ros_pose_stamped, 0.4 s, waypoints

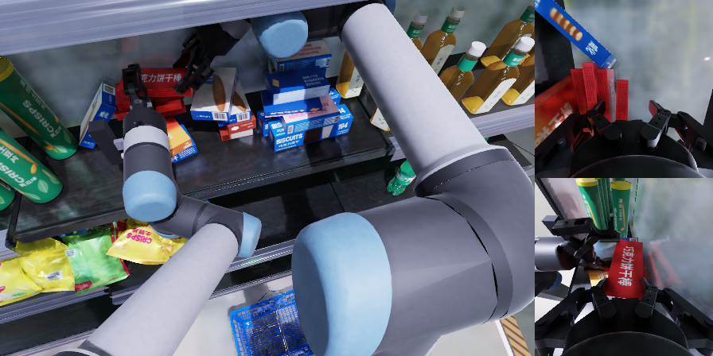R 706 28 1221, 9 71 -70, 100 -9 3, 64. L 695 107 1221, 100 0 -4, 4 -1 100, 85. Camera 159 -6 1631, 51 -15 -85, -28 -96 0
right_pose: {position: {x: 0.7059, y: 0.0282, z: 1.2206}, orientation: {x: -0.675, y: -0.626, z: -0.297, w: 0.253}}
right_gripper: {position: 0.0644}
left_pose: {position: {x: 0.6945, y: 0.1073, z: 1.2211}, orientation: {x: 0.510, y: 0.507, z: 0.492, w: 0.490}}
left_gripper: {position: 0.0850}

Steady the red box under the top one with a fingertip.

right_pose: {position: {x: 0.6300, y: -0.0680, z: 1.2351}, orientation: {x: -0.693, y: -0.559, z: -0.374, w: 0.260}}
right_gripper: {position: 0.0550}
left_pose: {position: {x: 0.6780, y: 0.1074, z: 1.2221}, orientation: {x: 0.510, y: 0.508, z: 0.492, w: 0.491}}
